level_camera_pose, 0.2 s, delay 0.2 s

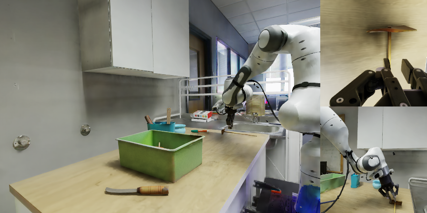R 476 232 1251, 11 93 36, 56 -36 75, 25. Camera 292, 0 6 100, 100 4 0
R619558563511593536556464575025

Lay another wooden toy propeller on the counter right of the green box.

R611547554499594535528467590025
